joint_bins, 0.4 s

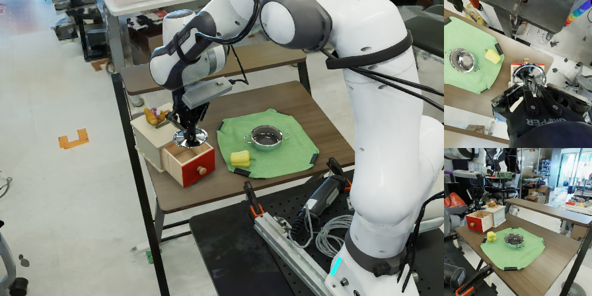R joints 34 27 -9 -115 9 136 -4, 520 253 157, -11 0 -99, -39 92 4, 17. Camera -466 493 1044, 69 -23 -68, -32 -95 0

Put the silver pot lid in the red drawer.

128 134 130 131 130 130 128 1
